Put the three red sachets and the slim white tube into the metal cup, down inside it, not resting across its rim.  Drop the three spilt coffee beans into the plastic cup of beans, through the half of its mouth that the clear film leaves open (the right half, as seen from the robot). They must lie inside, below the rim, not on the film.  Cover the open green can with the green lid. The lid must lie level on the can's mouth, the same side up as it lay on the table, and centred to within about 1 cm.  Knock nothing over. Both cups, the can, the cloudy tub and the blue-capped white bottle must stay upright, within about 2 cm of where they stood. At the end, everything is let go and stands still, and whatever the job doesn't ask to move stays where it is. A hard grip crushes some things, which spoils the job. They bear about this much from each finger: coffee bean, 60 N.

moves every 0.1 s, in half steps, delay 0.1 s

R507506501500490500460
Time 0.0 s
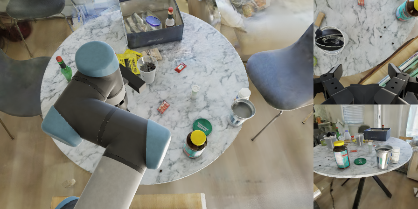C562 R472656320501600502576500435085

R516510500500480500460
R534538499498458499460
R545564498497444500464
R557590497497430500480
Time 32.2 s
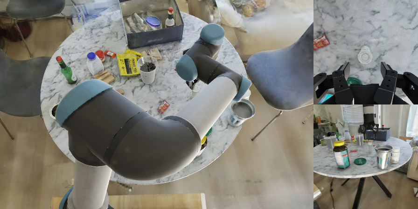C562 R543705382500600500586500551058

R494544508
R496532502
R496522502
R497514503
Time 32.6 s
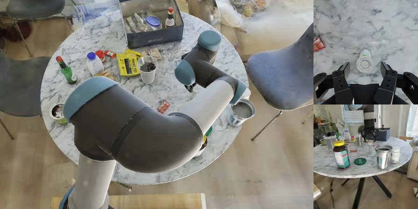C562 R543712383500600500586500551058

R497512503
R499506502
hold
hold
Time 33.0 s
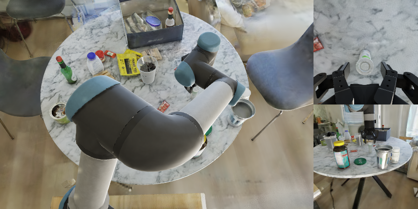C562 R543714383500600500586500551058

hold
R499500502500498500460
R499498502500498500460
R499498502500498500460
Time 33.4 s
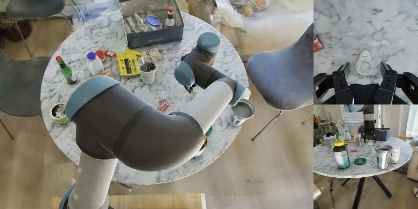C562 R543714383500600500586500551050

R499498502500500500460
R499498502500500500469
R499498502500500500469
R500498500500500500469
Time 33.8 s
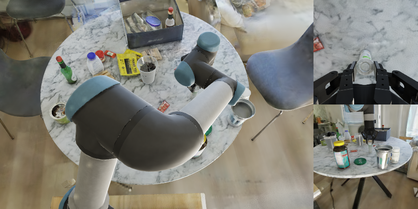C562 R543714383500600500586500551031

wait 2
R503484500
R504468498
R517434488502496501490
R532410480502492501490
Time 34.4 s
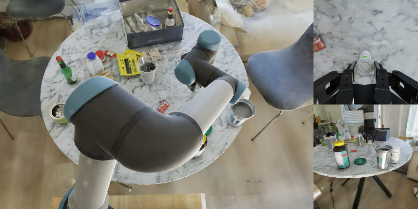C562 R543710383500600499586500552031

R557392464504484501490
R573392454504480501490
R589400441506476502490
R594408437503476503490
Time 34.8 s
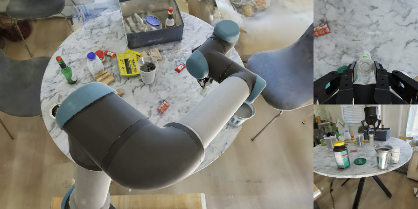C562 R553693376498600501580500560031

R598420433505474504490
R602426431505472504490
R603440429506472502490
R602448431504472501490
